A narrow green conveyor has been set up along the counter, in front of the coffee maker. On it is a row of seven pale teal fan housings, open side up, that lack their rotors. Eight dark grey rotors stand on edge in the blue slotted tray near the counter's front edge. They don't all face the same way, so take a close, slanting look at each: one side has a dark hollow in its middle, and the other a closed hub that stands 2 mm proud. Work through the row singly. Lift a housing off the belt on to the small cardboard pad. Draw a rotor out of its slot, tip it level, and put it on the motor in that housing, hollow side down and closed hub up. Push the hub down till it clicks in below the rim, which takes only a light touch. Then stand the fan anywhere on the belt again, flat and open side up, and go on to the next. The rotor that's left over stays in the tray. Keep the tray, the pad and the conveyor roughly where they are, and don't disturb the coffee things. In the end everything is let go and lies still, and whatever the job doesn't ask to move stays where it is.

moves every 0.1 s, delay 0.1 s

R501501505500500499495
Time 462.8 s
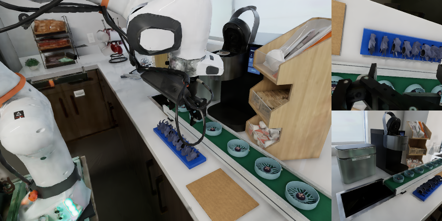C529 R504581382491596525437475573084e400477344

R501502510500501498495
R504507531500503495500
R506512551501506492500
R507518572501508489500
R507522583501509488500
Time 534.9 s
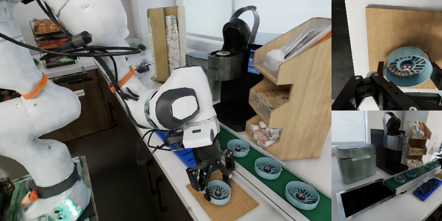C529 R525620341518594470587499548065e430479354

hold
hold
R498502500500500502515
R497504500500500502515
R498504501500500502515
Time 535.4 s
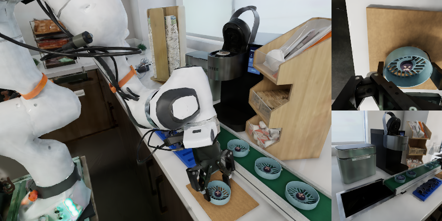C529 R524620341517594470588500548069e430479353

R499503501501500501508
R500502501
hold
R501494501
R501488501
R501470502
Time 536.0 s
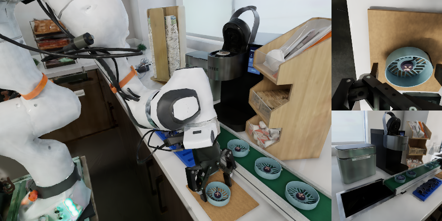C529 R524620341516594470588500548080e430479354

R500453502
R492452515496498498500
R484457529493498497500
R470471552492498497494
R460482566491499497494
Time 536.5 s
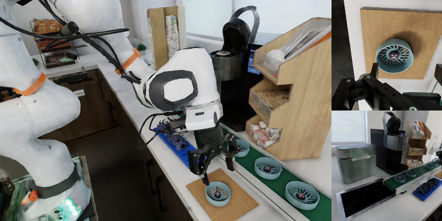C529 R525610348516595472588499548079e422477364

R456488572491500496500
R455490573491502495500
R457491571491502494500
R459491569491502494500
R467493556493502494500
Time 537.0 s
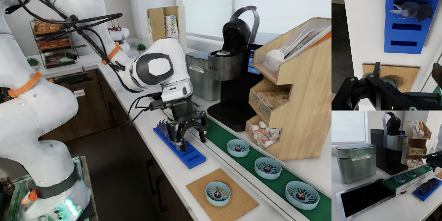C529 R512608379519591464586502550074e408477380

R474496543494503495500
R486506523497503496500e493503510
R494515509499503497500e510501504
R500522500
R502528497
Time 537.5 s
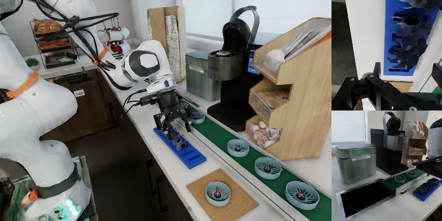C529 R503609394523587457587501549074e402479386

R503525500
R502519503503500500500
R502511504503500500500
R503505505503500499500
R504501505
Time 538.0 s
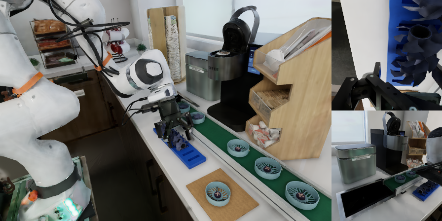C529 R503616392522587456588502548074e409479385

R504500505
R504500504
R503500504
R503501502
hold
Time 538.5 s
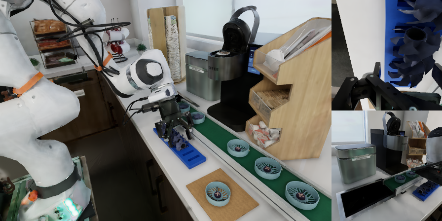C529 R504616393522588458588501548074e410479385

hold
hold
hold
hold
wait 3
R499501500500500501460
